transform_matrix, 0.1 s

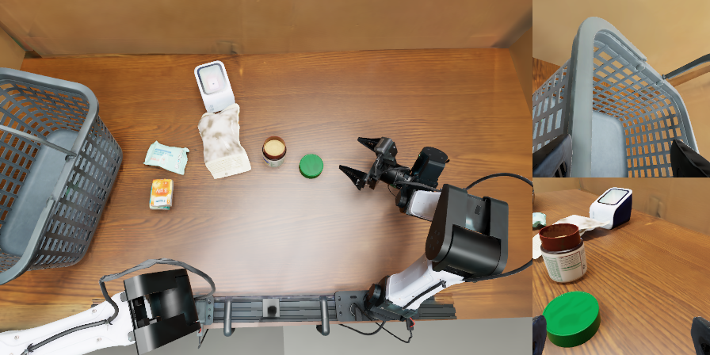R 371 -215 94, 58 79 -18, 80 -60 -2, 92. L 57 555 339, 68 65 -33, 57 -19 80, 55. Camera 52 18 902, 31 -1 -95, -2 -100 0
right matrix: 0.128 0.801 0.584 0.371 0.134 -0.598 0.790 -0.215 0.983 -0.023 -0.184 0.094; gripper: 0.092
left matrix: -0.459 0.567 0.685 0.057 0.736 -0.190 0.650 0.555 0.498 0.802 -0.330 0.339; gripper: 0.055

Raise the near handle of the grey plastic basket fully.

right matrix: 0.130 0.801 0.584 0.371 0.133 -0.598 0.791 -0.215 0.983 -0.025 -0.184 0.094
left matrix: -0.536 0.243 0.809 0.043 0.838 0.033 0.545 0.560 0.106 0.969 -0.221 0.317; gripper: 0.054
